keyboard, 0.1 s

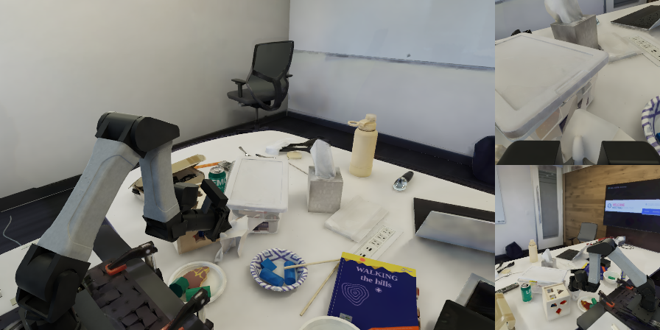R -67 579 746, 73 37 58, 56 18 -81, 7. Camera 656, -1 45 90, 100 2 0

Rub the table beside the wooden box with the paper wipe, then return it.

> a1 r6 s8 i1 j1 x7
